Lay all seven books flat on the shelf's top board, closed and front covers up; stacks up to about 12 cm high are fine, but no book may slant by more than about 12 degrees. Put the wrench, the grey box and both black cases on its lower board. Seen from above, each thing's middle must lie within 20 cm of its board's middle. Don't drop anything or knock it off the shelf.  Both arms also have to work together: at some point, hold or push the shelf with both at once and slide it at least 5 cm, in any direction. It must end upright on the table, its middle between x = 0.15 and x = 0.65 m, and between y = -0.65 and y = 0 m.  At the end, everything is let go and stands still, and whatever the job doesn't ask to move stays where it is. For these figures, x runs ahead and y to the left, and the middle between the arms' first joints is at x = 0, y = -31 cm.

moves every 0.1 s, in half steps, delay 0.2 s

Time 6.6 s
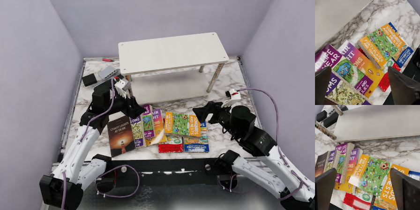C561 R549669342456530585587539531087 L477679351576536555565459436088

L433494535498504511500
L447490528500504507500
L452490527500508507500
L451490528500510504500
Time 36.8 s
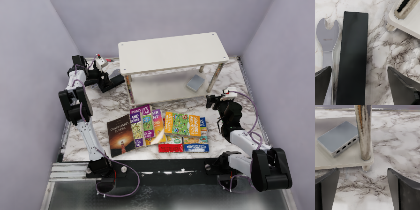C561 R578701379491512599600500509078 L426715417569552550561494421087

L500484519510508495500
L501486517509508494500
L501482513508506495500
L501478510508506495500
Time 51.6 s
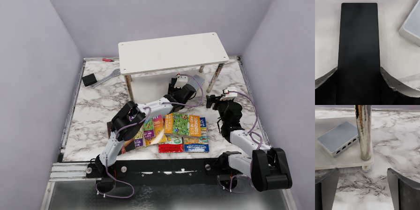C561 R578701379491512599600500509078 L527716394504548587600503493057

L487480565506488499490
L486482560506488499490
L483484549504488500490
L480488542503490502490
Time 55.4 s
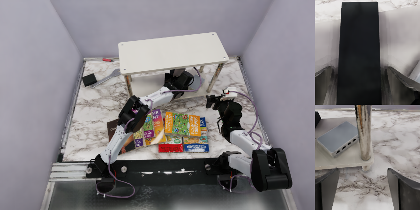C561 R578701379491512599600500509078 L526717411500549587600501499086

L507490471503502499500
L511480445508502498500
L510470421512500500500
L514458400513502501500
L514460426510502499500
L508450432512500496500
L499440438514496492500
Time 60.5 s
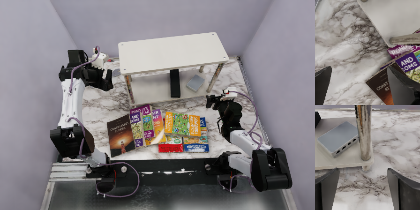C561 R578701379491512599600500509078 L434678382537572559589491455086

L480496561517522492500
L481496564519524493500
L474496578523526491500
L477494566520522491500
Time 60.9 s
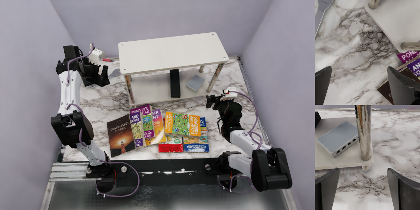C561 R578701379491512599600500509078 L429681392542570557586490450086

L479506563518522490500
L483506565521524492500
L479508577525526490500
L485504561523522491500
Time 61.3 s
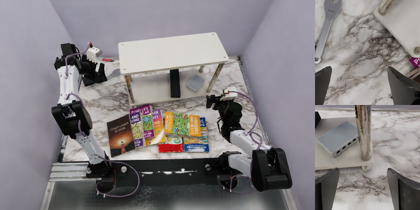C561 R578701379491512599600500509078 L423686401547568556582489444086

L483512560521522490500
L486514562523524491500
L486516574528526489500
L491514556523522491500
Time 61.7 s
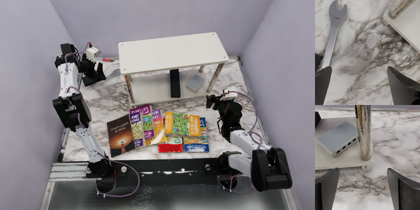C561 R578701379491512599600500509078 L420693409553565555578489438086

L492524550522522488500
L494524553524522489500
L494524562528524489500
L496520554525520490500
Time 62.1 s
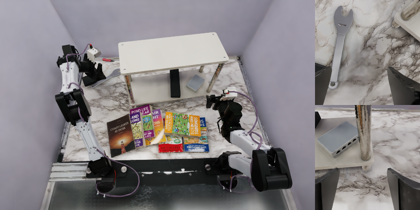C561 R578701379491512599600500509078 L417701417558562553573490432086

L500518545524520489500
L504508535524518489500
L502498537525516490500
L503496533523516491500
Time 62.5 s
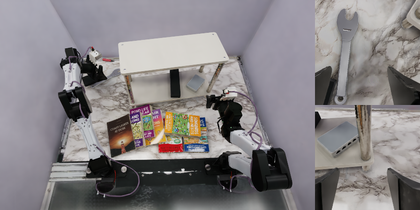C561 R578701379491512599600500509078 L416711423563559551568491427086

L501494529521514490500
L501490524520512491500
L503490518516512489500
L503488518515510491500
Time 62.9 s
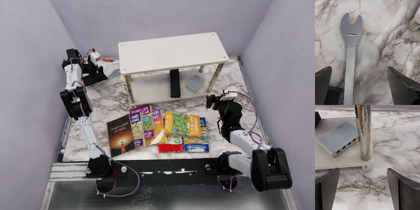C561 R578701379491512599600500509078 L416715426566556551564493424086

L502492520515510491500
L502496515514510490500
L503488514514510490500
L504480512515508491500
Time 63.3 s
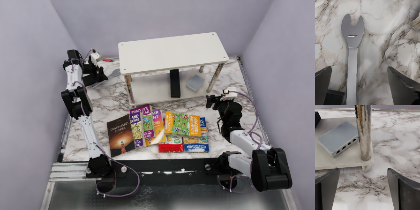C561 R578701379491512599600500509078 L416717428567554550563494422086

L504474509515508491500
L503472507513506491500
L504474505513506491500
L502474504511506490500
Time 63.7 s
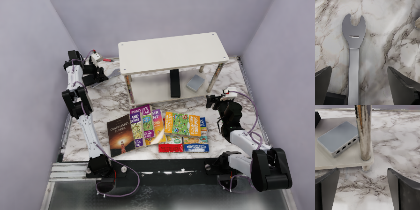C561 R578701379491512599600500509078 L416718429568553550562495422086

L502476504510506492500
L502480501509504494500
L503484502507504497500
L503488502
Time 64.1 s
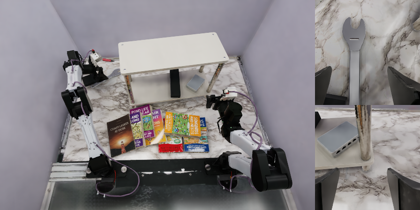C561 R578701379491512599600500509078 L416717429570550551561495421086

L504492500
L502494501
L502494501
L502494501
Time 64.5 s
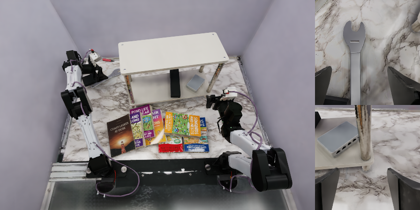C561 R578701379491512599600500509078 L416716430572548551559496420086

hold
L502502497
L502504497
L502504497
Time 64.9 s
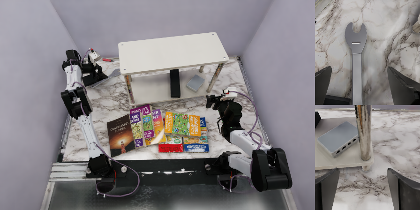C561 R578701379491512599600500509078 L416715430572547551559497420086

L501504498
hold
hold
hold
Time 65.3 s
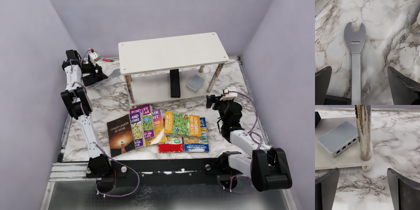C561 R578701379491512599600500509078 L416715430572548551559497420086

hold
L505520510499498502485
L510538521499498502485
L513556532500496500473
L516576539497496501483
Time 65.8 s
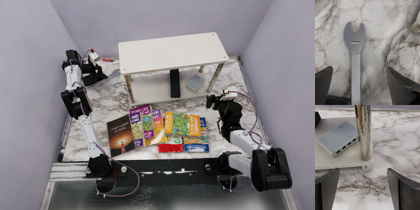C561 R578701379491512599600500509078 L416715430572547551559497420078

L515590533496496500482
L510596525493496500493
L501572517494494501500
L495560511496494500500
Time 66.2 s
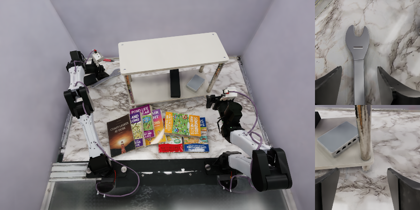C561 R578701379491512599600500509078 L419721434572547551559498419053

L494558506496494500500
L496564502494496498500
L498562499493496500500
L498558499493496500500
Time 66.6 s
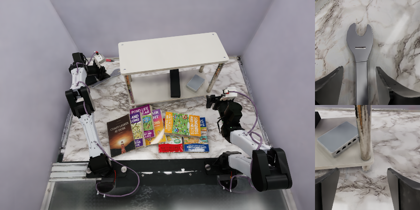C561 R578701379491512599600500509078 L419725436571547552559499420050

L498558499493496500500
L498558499494496498500
L498560499494496498500
L499564497491496499500
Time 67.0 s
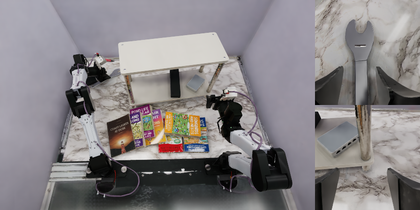C561 R578701379491512599600500509078 L419727436571547552559500420050

L499556497491496499500
L499550497491496499500
L499544497493496500500
L499542497494496498500
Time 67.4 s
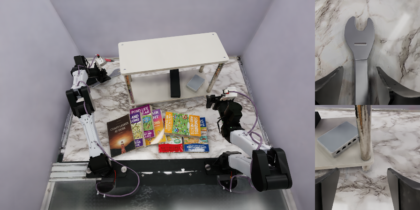C561 R578701379491512599600500509078 L419730436571547552560499420050

L499542497493496500500
L500542496491496499500
L499534497494496498500
L499526497494498498500
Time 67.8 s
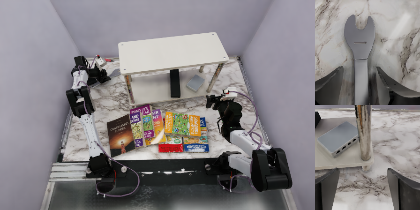C561 R578701379491512599600500509078 L419732436571547553560499420050

L501516498
L502514494
L502514494
L502514494
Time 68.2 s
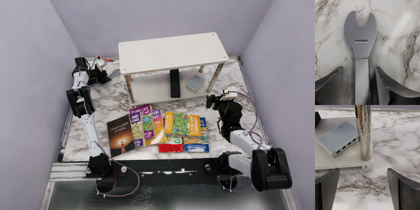C561 R578701379491512599600500509078 L419734436571547553561499420050

L502514494496500500460
L502514494496500500460
L502512494496500500469
L500512493494500501487
L499512494496500500486
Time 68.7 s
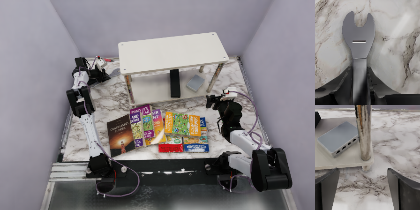C561 R578701379491512599600500509078 L419734436571547553561499420023

L499512494496500500486
L501482491
L501452487
L501422484
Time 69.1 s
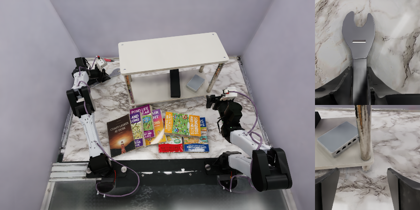C561 R578701379491512599600500509078 L419734436571547553561498420023

L501392479
L499364483
L499338487508500503490
L498342496516502505490
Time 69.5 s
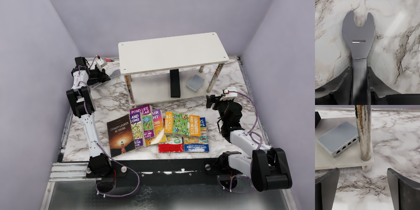C561 R578701379491512599600500509078 L419733433571550550561491421023

L500352507524504503490
L500368512527504503490
L499376516529504502490
L499372521534504503490
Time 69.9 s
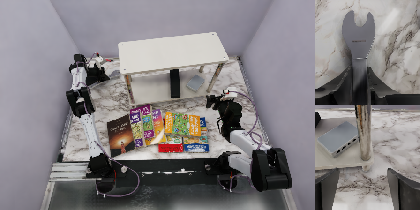C561 R578701379491512599600500509078 L419729430570554546562485423023

L499372523536506504490
L499372523536506504490
L502378523534506503490
L504394517529506502490
